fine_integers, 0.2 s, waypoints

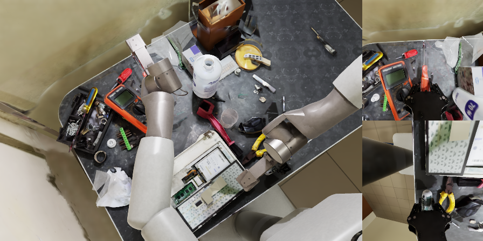R 194 -108 51, -21 -12 -97, 98 5 -21, 31. L 642 92 74, 40 0 -92, -1 -100 -1, 25. Camera 261 194 985, 23 -13 -97, -53 -85 -1
19350,-10752,5133,-20897,-22236,3514,3055,64168,9191,7386,-30715,191,-6428,2539

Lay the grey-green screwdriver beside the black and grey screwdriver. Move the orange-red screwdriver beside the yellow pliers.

23391,-15617,7133,-18419,-24735,3642,1104,57167,11187,12386,-30959,5566,-6550,704
